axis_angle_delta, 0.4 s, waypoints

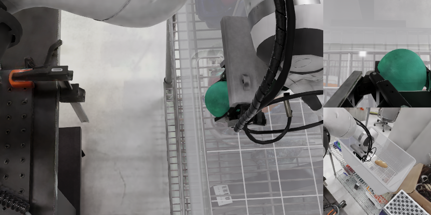R 614 98 28, -48 0 -88, -4 100 2, 55. Camera 506 -221 814, 1 37 -93, 100 -3 0

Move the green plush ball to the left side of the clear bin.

position: 0.7 0.3 -0.5; rotation: -0.71 -0.23 -0.66 1.5; gripper: 1.5
